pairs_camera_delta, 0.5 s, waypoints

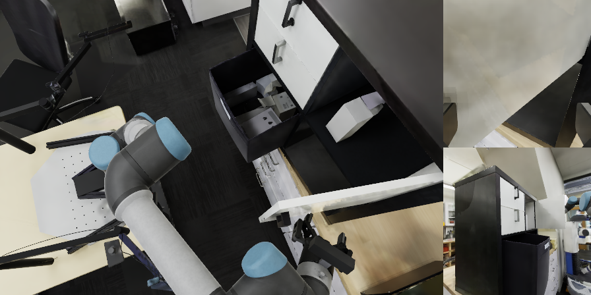R 272 207 743, 44 -46 77, 84 51 -18, 84. Camera 1231, -1 -33 -94

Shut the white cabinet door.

position x=+11 y=-70 z=+20 rotation rx=-0.1 ry=+3.9 rz=+9.7 grip=+1
